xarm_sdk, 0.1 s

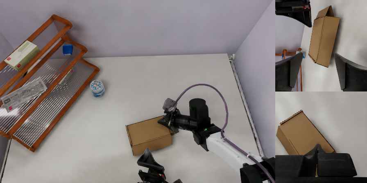R 342 -105 87, 37 82 -43, 91 -42 -2, 0. L 190 -57 92, 85 -45 -29, -44 -29 -85, 82. Camera 58 13 918, 46 -3 -89, -4 -100 1
right.set_servo_cartesian([342.1, -104.7, 87.2, -177.3, -64.4, 63.0])
right.set_gripper_position(0)
left.set_servo_cartesian([190.0, -57.0, 91.5, -108.5, -26.2, -109.6])
left.set_gripper_position(800)

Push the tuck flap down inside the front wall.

right.set_servo_cartesian([342.7, -103.9, 80.7, -177.5, -64.3, 62.5])
left.set_servo_cartesian([192.3, -56.5, 84.0, -110.7, -18.0, -115.9])
left.set_gripper_position(847)
